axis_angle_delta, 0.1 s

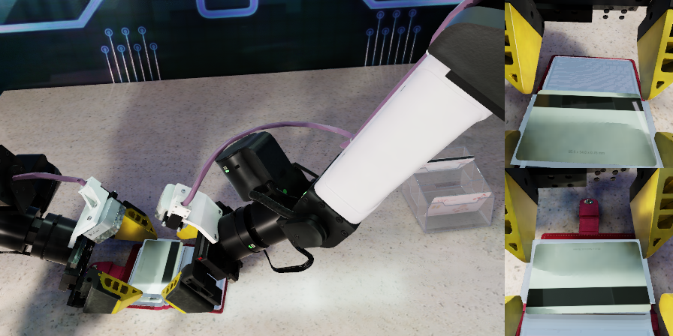R 223 90 32, 10 81 -57, 99 -13 -1, 95. L 227 140 29, -8 -88 -47, -100 9 1, 92. Camera -125 -4 495, 75 -3 -66, -7 -100 -4

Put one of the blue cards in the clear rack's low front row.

right position: 0.0 0.0 0.0; gripper: 9.0
left position: 0.0 0.0 0.0; rotation: 0.06 0.67 0.74 0.1; gripper: 8.9
